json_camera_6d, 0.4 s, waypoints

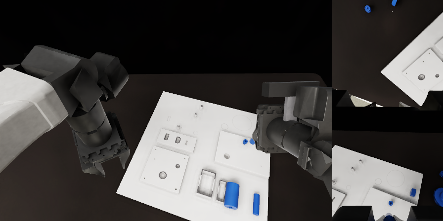R 230 68 492, -2 -18 98, 100 -4 2, 13. L -114 126 424, -2 56 83, 91 -34 25, 40. Camera 559, -1 -59 -80
{"right": {"position": [0.230, 0.068, 0.492], "rotation": [-0.033, -0.983, -0.179, 0.999, -0.037, 0.016], "gripper": 0.013}, "left": {"position": [-0.114, 0.126, 0.424], "rotation": [-0.422, -0.758, 0.498, 0.907, -0.339, 0.252], "gripper": 0.040}}

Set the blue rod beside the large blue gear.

{"right": {"position": [0.368, 0.099, 0.506], "rotation": [0.259, -0.952, -0.161, 0.931, 0.290, -0.222], "gripper": 0.000}, "left": {"position": [-0.114, 0.126, 0.424], "rotation": [-0.422, -0.758, 0.498, 0.907, -0.339, 0.252], "gripper": 0.041}}
